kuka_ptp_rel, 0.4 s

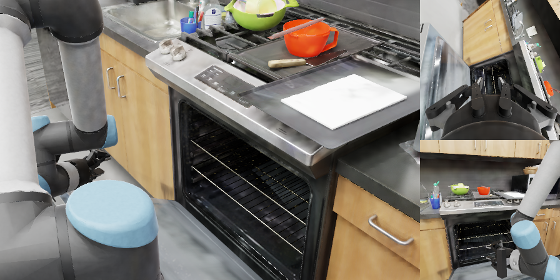R joints -138 -38 107 -42 125 127, 462 402 -104, 93 6 -36, 36 -33 87, 41. Camera -404 -338 649, 77 36 -52, 43 -90 0

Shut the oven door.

PTP_REL {A1 2.07, A2 1.95, A3 -0.59, A4 1.20, A5 -3.04, A6 3.75}
GRIP(40.8)
